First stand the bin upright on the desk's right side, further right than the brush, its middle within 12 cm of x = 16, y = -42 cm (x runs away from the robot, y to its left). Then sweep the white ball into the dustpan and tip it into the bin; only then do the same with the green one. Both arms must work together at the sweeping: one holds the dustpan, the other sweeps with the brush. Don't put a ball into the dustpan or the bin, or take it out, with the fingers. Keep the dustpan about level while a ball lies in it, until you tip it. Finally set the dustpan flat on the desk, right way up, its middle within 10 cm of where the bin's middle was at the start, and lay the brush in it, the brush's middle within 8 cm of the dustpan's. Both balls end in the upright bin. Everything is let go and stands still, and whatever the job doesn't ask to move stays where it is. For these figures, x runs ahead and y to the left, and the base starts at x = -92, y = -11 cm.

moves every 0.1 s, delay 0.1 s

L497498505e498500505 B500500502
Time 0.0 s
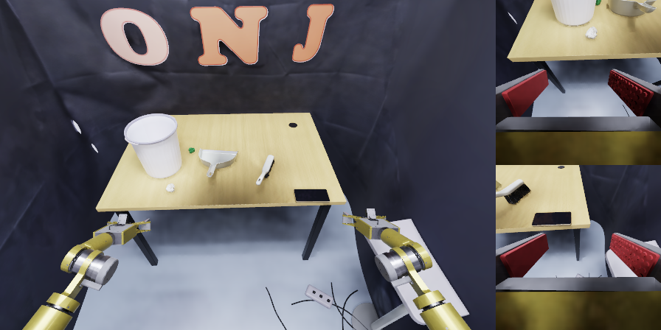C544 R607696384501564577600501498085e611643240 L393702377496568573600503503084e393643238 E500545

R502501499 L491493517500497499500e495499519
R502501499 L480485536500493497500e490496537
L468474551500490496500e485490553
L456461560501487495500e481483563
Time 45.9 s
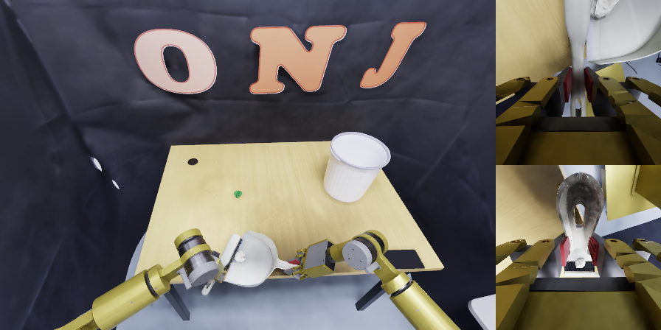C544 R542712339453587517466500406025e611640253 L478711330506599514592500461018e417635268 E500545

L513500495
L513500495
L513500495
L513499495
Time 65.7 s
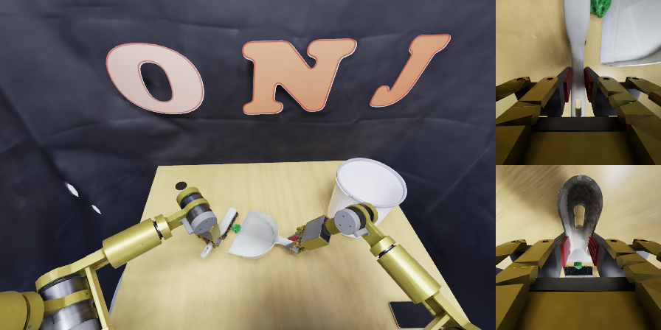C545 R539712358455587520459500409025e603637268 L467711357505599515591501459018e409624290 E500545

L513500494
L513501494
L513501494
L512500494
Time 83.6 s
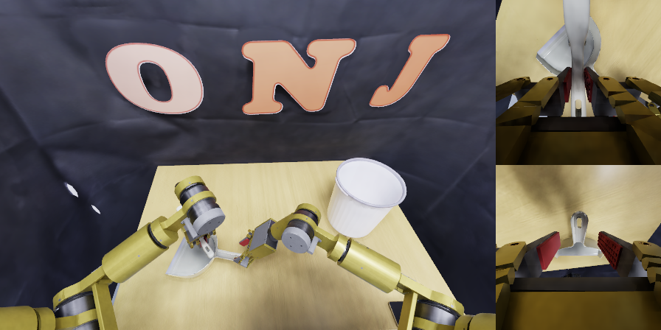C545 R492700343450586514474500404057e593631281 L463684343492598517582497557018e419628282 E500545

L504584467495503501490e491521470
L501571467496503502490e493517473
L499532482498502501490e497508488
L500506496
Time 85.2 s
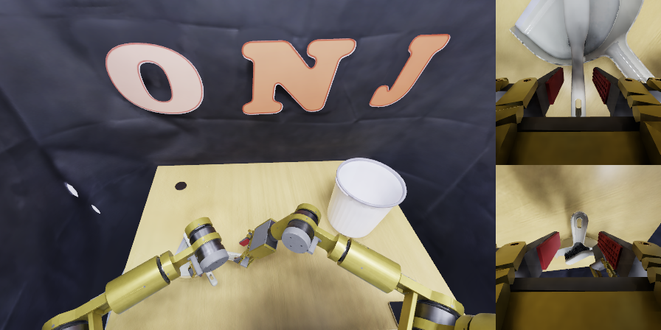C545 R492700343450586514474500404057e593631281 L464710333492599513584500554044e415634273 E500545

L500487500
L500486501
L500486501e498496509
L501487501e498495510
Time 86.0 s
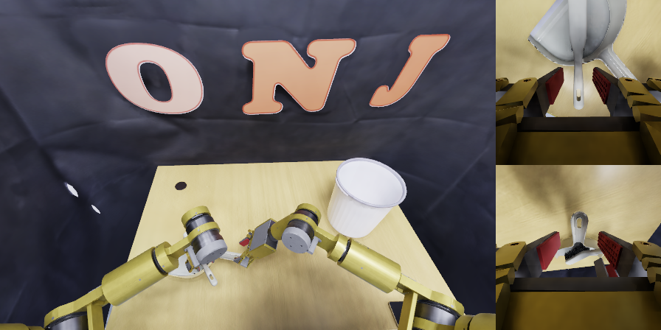C545 R492700343450586514474500404057e593631281 L464699333491599513584501554044e416632276 E500545

L500487500
L500487500e499495509
L501492500e498496508
L500498501
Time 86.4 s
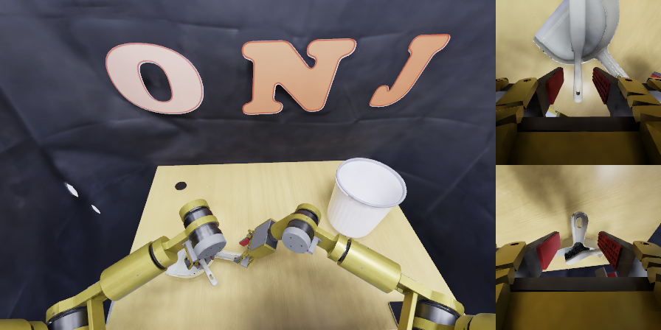C545 R492700343450586514474500404057e593631281 L464693333492599513584500555045e416631278 E500545

hold
hold
hold
hold
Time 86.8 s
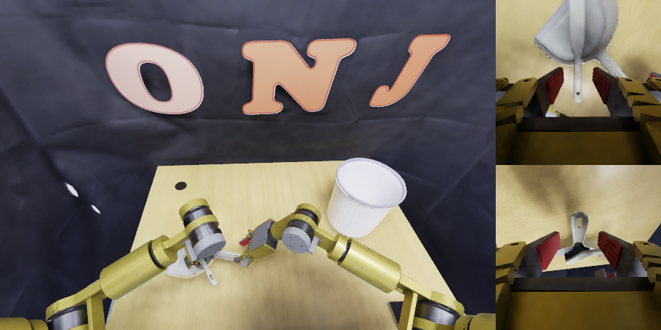C545 R492700343450586514474500404057e593631281 L464693333491599513584500554045e416631279 E500545

hold
hold
hold
hold
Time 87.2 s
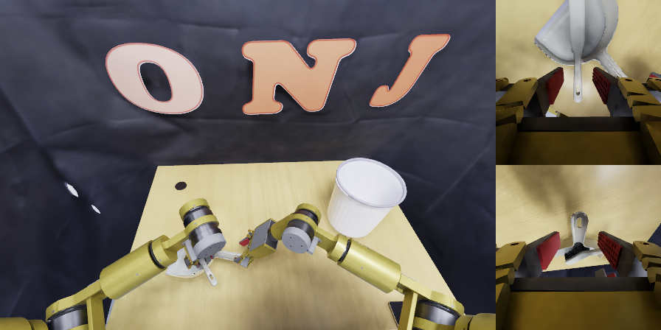C545 R492700343450586514474500404057e593631281 L464693333491599513584500554045e416631279 E500545

hold
hold
hold
hold
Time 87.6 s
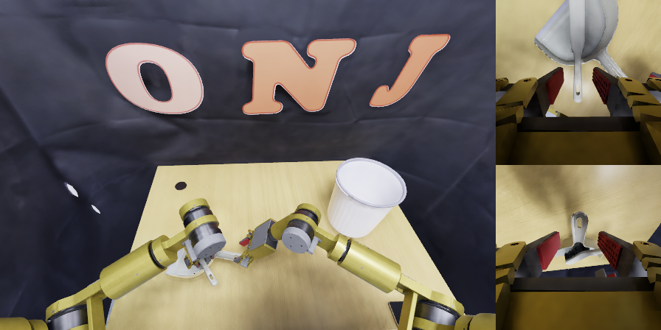C545 R492700343450586514474500404057e593631281 L464693333491599513584500555045e416631279 E500545

done
